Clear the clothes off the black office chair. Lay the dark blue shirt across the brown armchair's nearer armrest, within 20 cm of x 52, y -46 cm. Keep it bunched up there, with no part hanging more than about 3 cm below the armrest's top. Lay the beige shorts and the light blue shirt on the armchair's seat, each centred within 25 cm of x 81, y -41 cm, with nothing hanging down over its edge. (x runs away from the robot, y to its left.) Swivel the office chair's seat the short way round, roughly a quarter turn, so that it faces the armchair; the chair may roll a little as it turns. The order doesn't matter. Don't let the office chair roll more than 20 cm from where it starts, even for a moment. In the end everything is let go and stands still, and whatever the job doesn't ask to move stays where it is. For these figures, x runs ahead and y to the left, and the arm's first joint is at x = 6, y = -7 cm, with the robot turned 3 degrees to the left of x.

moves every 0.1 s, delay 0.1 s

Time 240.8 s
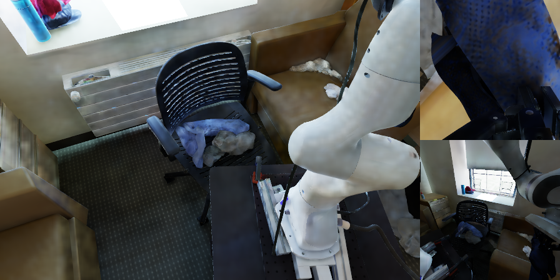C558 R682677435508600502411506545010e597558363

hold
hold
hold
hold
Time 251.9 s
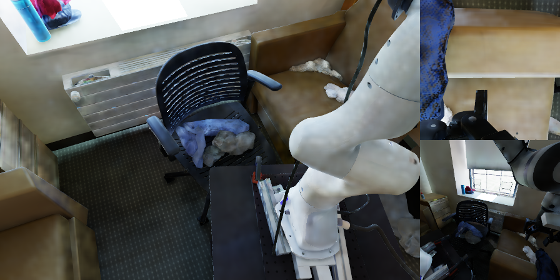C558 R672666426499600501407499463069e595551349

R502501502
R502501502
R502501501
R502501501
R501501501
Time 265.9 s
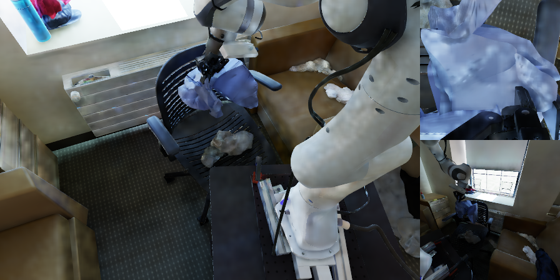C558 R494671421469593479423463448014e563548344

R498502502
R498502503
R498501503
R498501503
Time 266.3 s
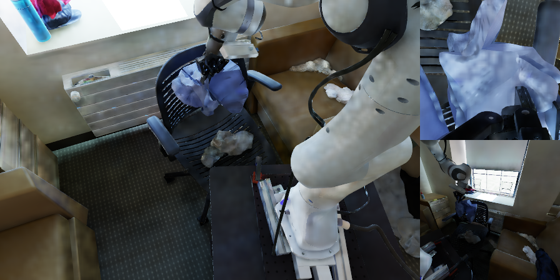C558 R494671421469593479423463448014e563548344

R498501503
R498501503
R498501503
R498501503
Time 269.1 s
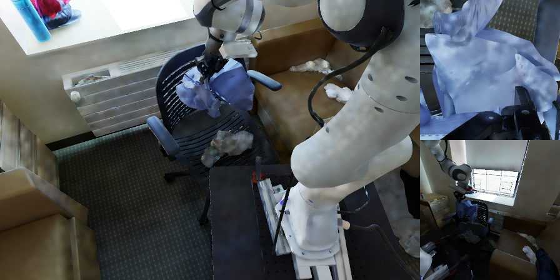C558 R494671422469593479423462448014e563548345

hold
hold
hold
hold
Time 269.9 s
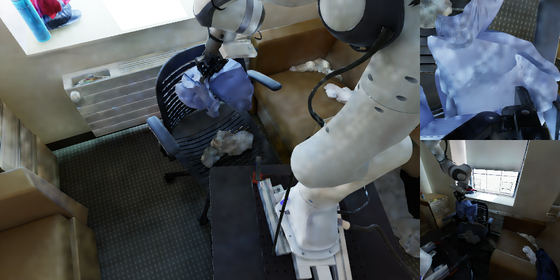C558 R494671422469593479423462448014e563548345

hold
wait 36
R507494505500502500490
R515488509501504500490
R534473520502509500490
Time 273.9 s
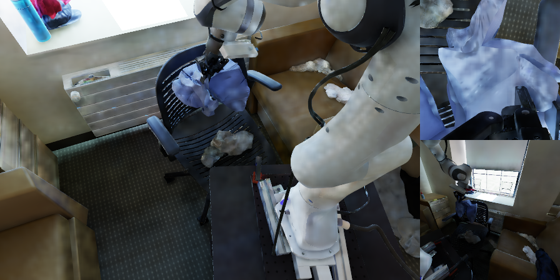C558 R495671422468593480423462449014e564548344

R550461528503513500490
R563452532503516499490
R569448533503517499490
R571450534503518498490
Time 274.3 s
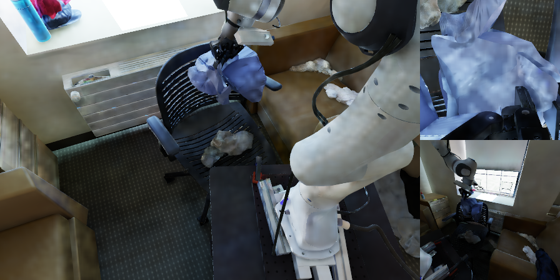C558 R508661433465593488418464456014e567546339

R572454535503518498490
R572463540502519498490
R573471544502519498490
R574483549502520498490
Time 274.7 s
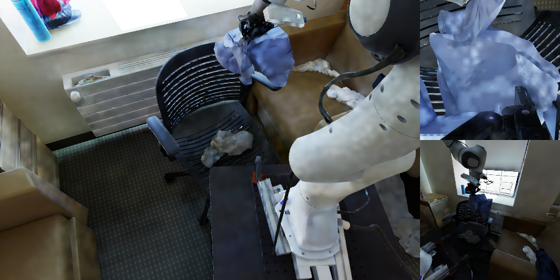C558 R530647445464593501411466470014e572544333

R574491553502520498490
R572504557502520498490
R571515563502519498490
R569528567502519498490
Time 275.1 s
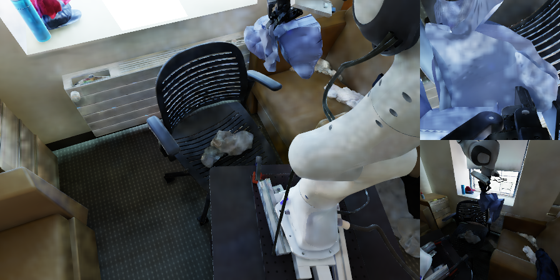C558 R553642458465593513407467487014e574545335

R567536569502519498490
R564542570502519499490
R562544571503519500490
R562545571503518500490
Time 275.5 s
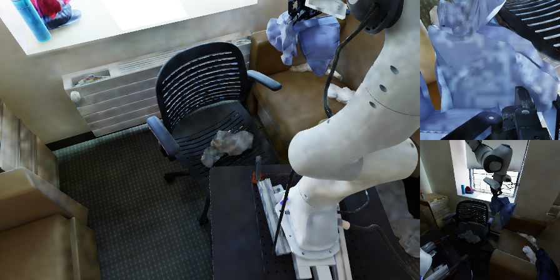C558 R574650475470592523405468503014e577548348

R563546571503518500490
R564547571504518500490
R564548572504518500490
R561555569504518500490
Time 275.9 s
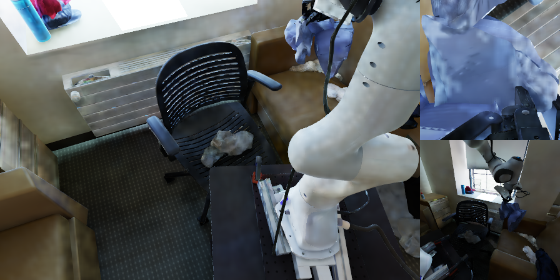C558 R594661492475591533407468519014e581556365

R558561567504519500490
R551573561504517500490
R546581556503515500490
R536591548502510500490
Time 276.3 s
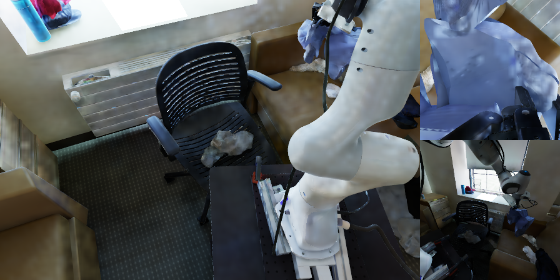C558 R611677507482589541412467533014e586570380

R527597542502506500490
R517601533501503500490
R510603526
R505603520
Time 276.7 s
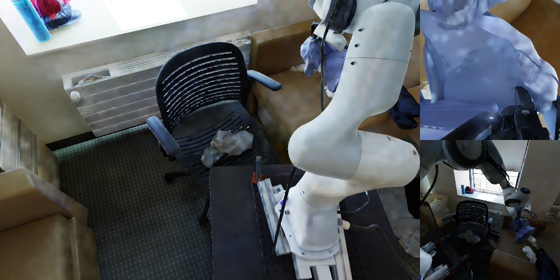C558 R619703514484589542415466540014e591588392

R503603517
R502597515
R502591514
R501578514503499500490
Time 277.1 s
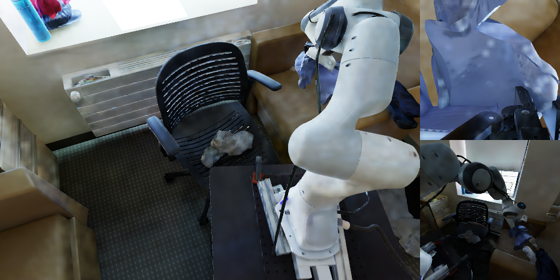C558 R620730516484590541415466540014e595608399

R501566513503499499490
R501557512503499499490
R500552510503499499490
R500547509503499499490
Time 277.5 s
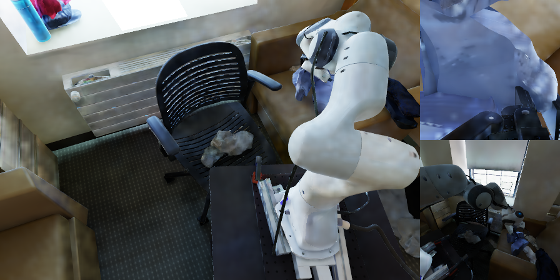C558 R620747517484589542415466540014e596625400

R499543508
R499533506
R498525504
R497519502
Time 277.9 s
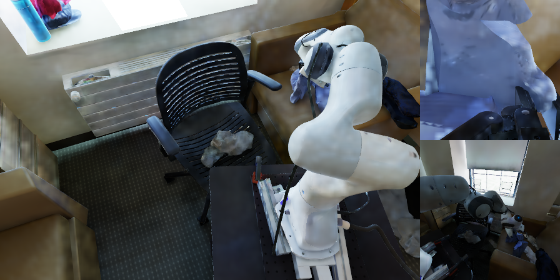C558 R621755519484588544415465540014e596634400

R496515501
R496514500
R496515499
R496514498
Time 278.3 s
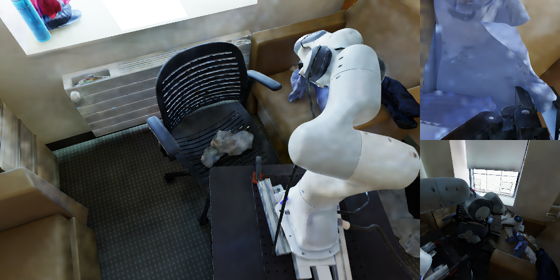C558 R621756519484588545415465540014e596637400

R497511498
R498507499
R499502500
hold
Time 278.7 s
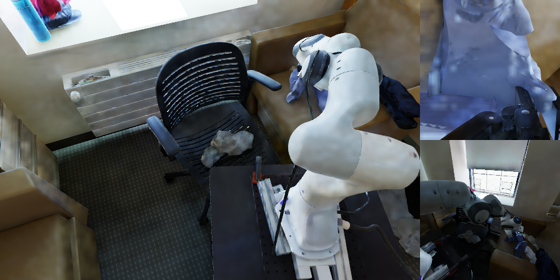C558 R621759519484588545415465539014e596640399

hold
R499500498
R499500498
R499500498
R499500498
R499500498
R499500498
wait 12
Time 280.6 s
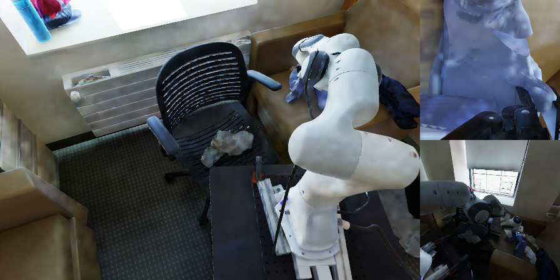C558 R620760519484588544414466538014e595641399

hold
hold
hold
hold
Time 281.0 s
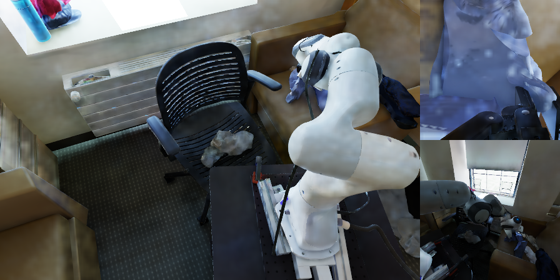C558 R620760519484588544414466539014e595640399

hold
R502505500
R503510499
R504516497
R505521497
R505519498500500500540
R505516500501500500540
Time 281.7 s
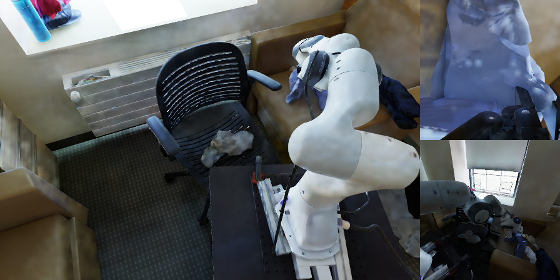C558 R620761518484589543414466539014e595641399

R505515500501500500540
R504514500501500500535
R503510503501500500526
R503507505502500500517
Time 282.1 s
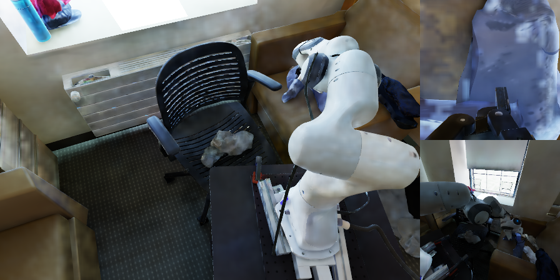C558 R621764516484589542414466539047e596643399

R503503507502500500507
R504500508
R504497507
R503497505
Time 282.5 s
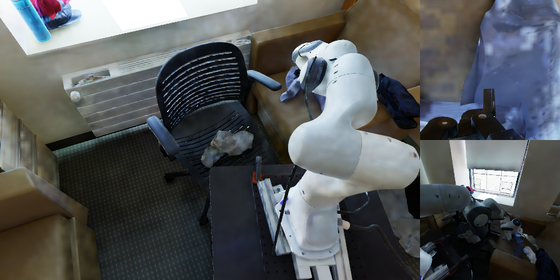C558 R621766517484589542414466539060e595646398

R503497504
R501497502
R501497501
R500498500
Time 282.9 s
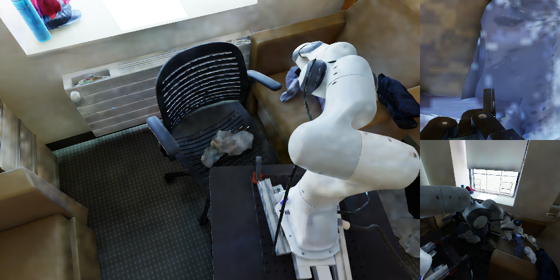C558 R622765518484589544414466539060e596648397

hold
hold
R498499500
R498499500
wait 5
R501487493
R503476488
R506451476
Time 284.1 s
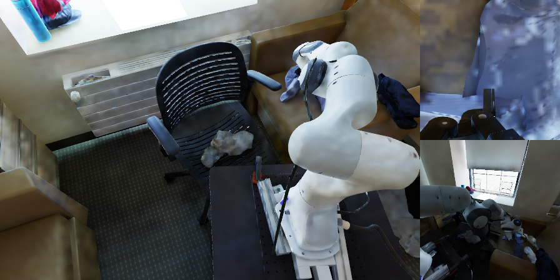C558 R622764518484588544415465539060e596645398

R507429464
R501412455498500500528
R491406443494501500528
R474416428488503500525
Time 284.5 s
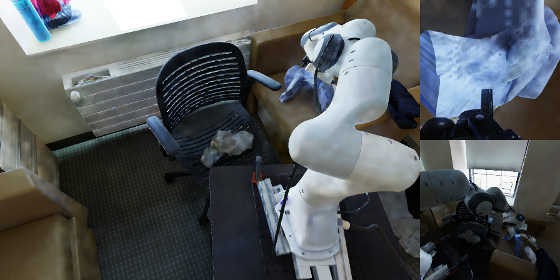C558 R628742520487586550415465539067e599624399

R460432414482505499516
R455444407479508499507
R458441412480510498500
R461427426483511497500
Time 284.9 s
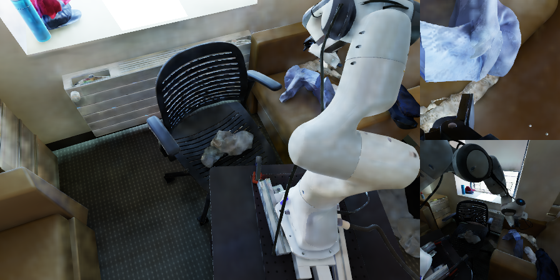C558 R619717508489590541416469544088e592592394

R462414437486512497500
R453418439487512497500
R445426439487513498500
R433446436488513498500
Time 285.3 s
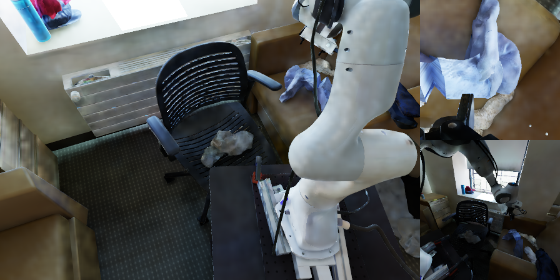C558 R607694494497596528419481556088e577571382

R426461436488513498500
R422480436489512498500
R420492438490511498500
R421500441491511498500
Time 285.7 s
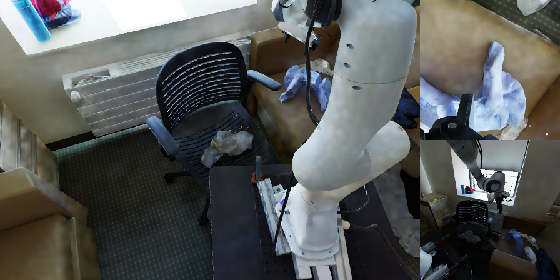C558 R585684477503599516426492567088e566558368

R422503443491511498500
R423509447491511498500
R425514450491511498500
R429527456491511497500
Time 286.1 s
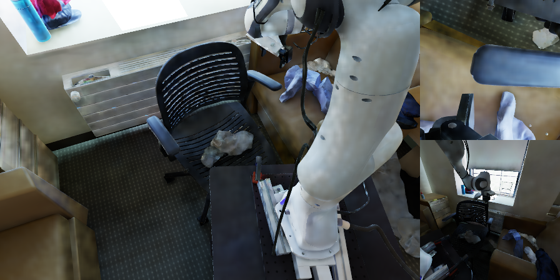C558 R559687461508600505433501574088e559555360

R432538461490511497500
R439554470490511496500
R445567478490511496500
R451579488490511496500
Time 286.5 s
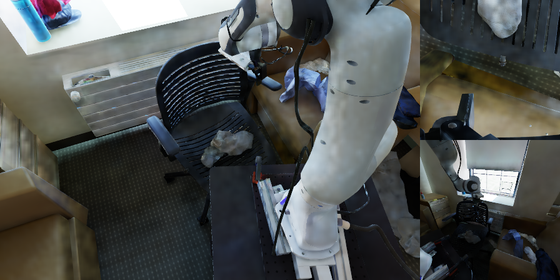C558 R538698446511599494440511579088e550558361

R455586496490511496500
R457590500490511497500
R457593502491511497500
R458591503491511497500
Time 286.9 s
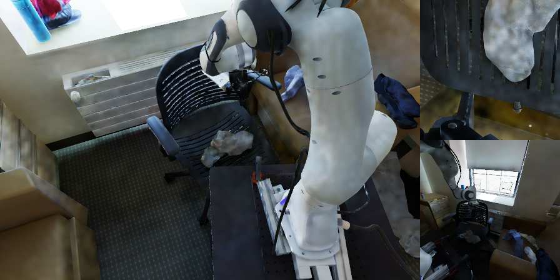C558 R526722440514597483448522583088e537572371

R459588504491511498500
R463577506492510499500
R467567507493509500500
R474549508495507500500
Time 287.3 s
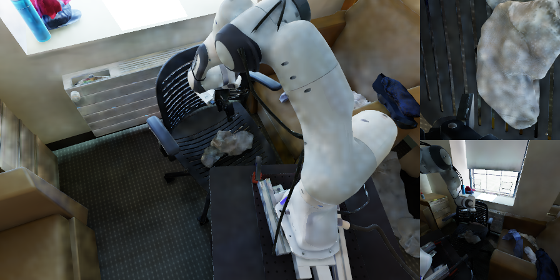C558 R516746437516595473456531584088e528592380

R478536508496506501500
R483521509498504501500
R487511508498504502500
R490504507499503502500
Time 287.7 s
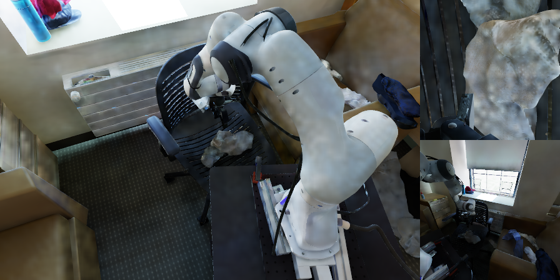C558 R512757437517594470459535585088e525604383

R491502506499503502500
R492501504499503502500
R493502503499503502500
R494503503499502502500
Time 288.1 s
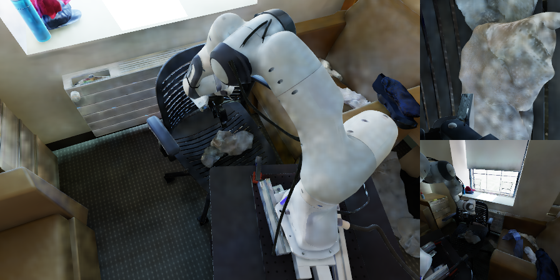C558 R511757438516594469460535585088e525605384

R496503502
R498502501
hold
hold
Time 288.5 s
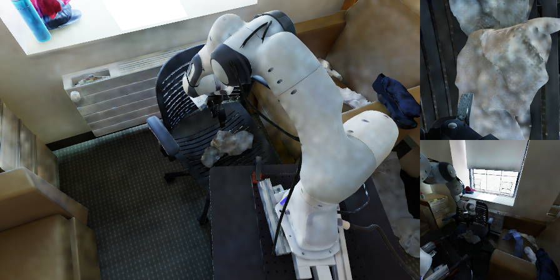C558 R510758438515594468461535585088e526606384

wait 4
R503513495
R506527490
R509545484
R512558482
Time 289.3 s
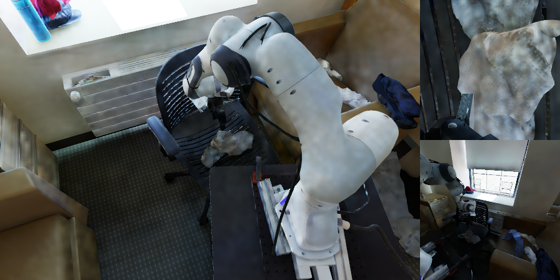C558 R510761436515593467461536585088e525609385

R511558485502498501500
R509552489503498501500
R505541495503498501500
R502533499503499501500
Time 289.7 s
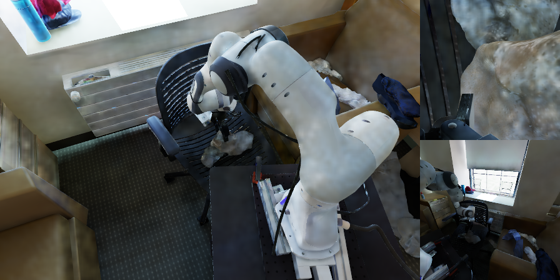C558 R514776429515593466461537584088e525618386

R500521503503499502500
R499513505503499502500
R499506506502499502460
R499503506502499501460
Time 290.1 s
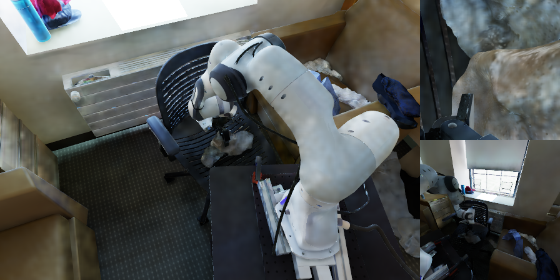C558 R515782428515593467461536584086e525623386

R499503506502499501460
R501503502502499501460
R503504500501499500460
R504504498501500500460
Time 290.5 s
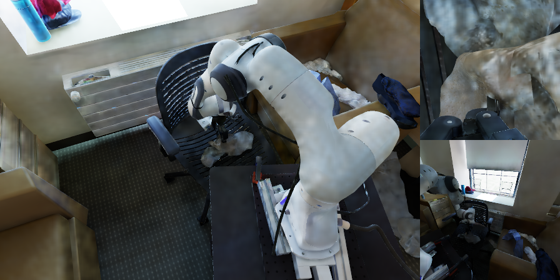C558 R514782430514594468460535585051e525623387

R504504497501500500460
R505505496500500500460
R505504496500500499460
R505504495500500499460
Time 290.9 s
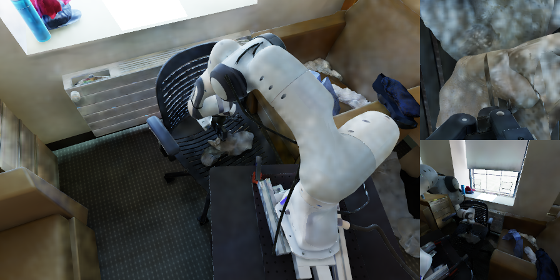C558 R513782431514594469460534585040e525623387

R505505495500500499460
R506505495500500499460
R506505495500500499461
R506505495
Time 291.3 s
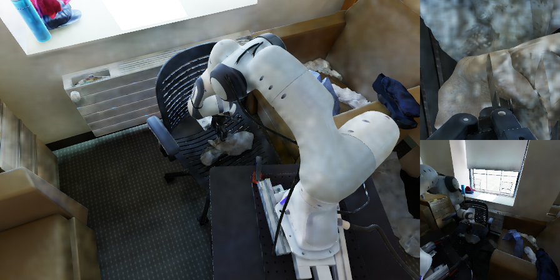C558 R513782431514594469460534585039e525623387

R506505495
R506505495
R506505495
R506505495
R506505495
R506505495
R506505495
R506505495
R506505495
R506505495
R506505494
R506494494
R507482493
R508457492
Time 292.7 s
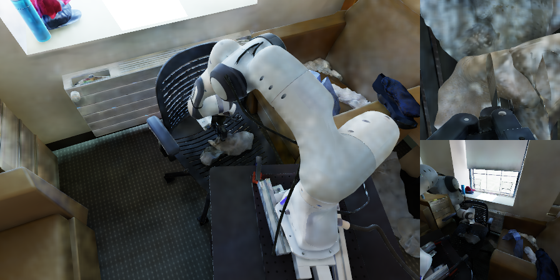C558 R513782431514594469459534585038e525622387

R509433490500500499462
R510411488500500499465
R510396487500500499466
R511388484499498499466
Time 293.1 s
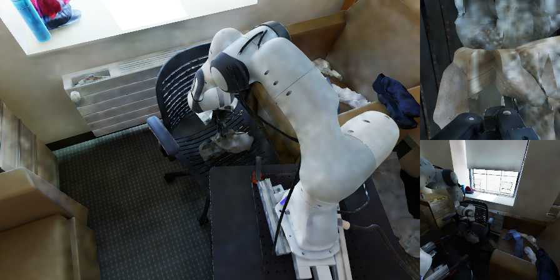C558 R514769432513594470460533586034e526611385

R513386480499496498490
R515387478499492498490
R517389476499489498490
R518391476500488499490
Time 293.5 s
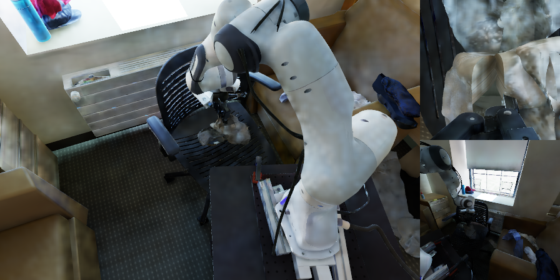C558 R514741432514595471456532584033e529588377

R518392477500487499490
R518397477500488499490
R517402478500488500490
R515415479500490500490
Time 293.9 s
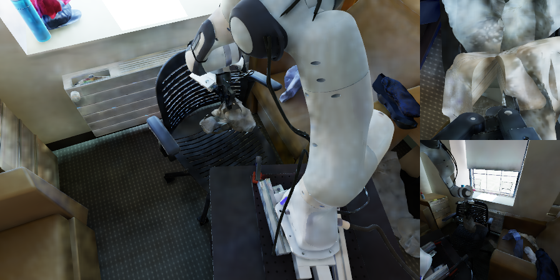C558 R517713430517595474446532578032e536569366

R514427481501491500490
R513445483501493500490
R511458485500494499490
R510473486500496499490
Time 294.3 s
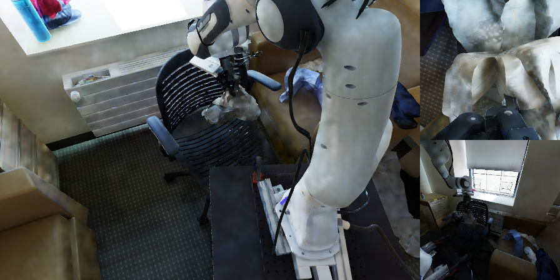C558 R519694428518595476440530574032e545558357

R509483489
R508488490
R507490492
R506490493
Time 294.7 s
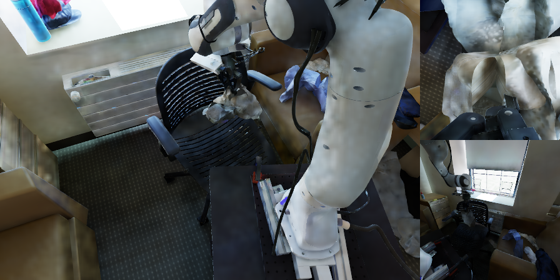C558 R519692427518595476439530573032e547556355

R506489494
R505489494
R503491495
R502495496
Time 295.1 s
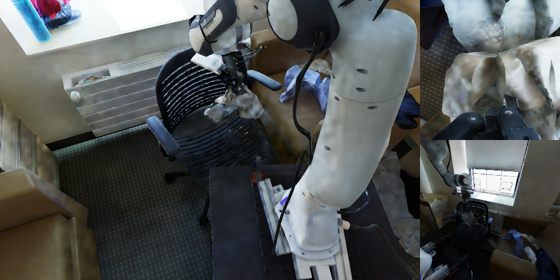C558 R521690426520595476438531572032e548555353

R501498498
hold
R500502501
R499502502
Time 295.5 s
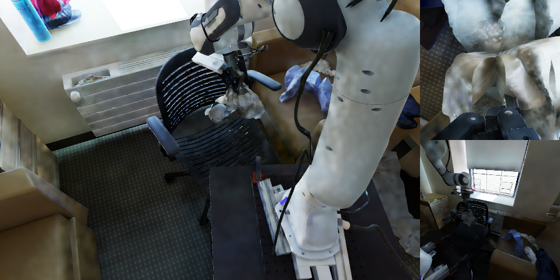C558 R521688425519595476437530572032e550554352

R499502502
R499502502
R499502502
R499502502
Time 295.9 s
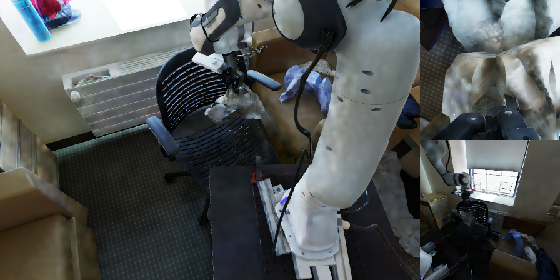C558 R521688425519595476438531572032e550554352

R499502502
R499502502
R499502502
R499502502
R499501503
R498500503
R498500503
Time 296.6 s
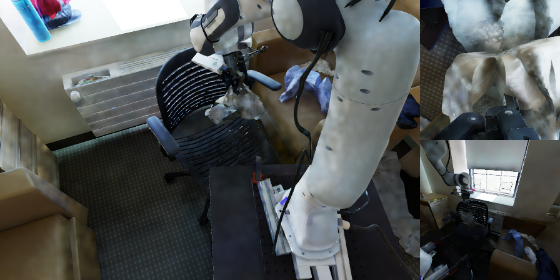C558 R521689425520595476438531572032e549554352

R499500502
hold
hold
hold
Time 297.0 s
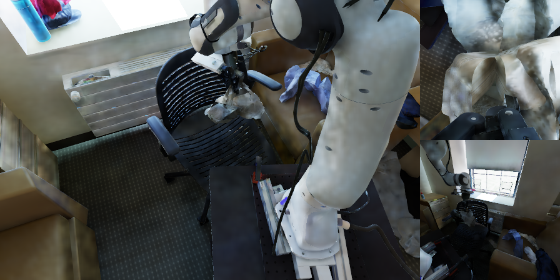C558 R521689425520595477438531572032e549554353

hold
R508493504500497501490
R517486508500494502490
R537470516500486504490
R554455523500480506490
R567442526500476508490
R573436525500474509490
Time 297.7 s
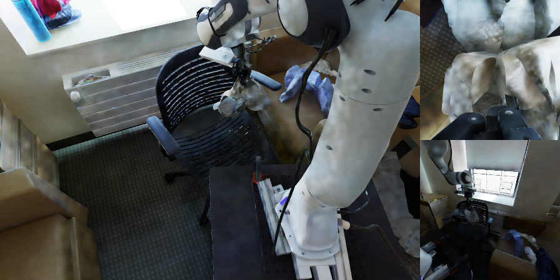C558 R530683432522596481429529564032e553552352

R576440524499471509490
R576447524499469510490
R577464527499468510490
R579477531500467509490
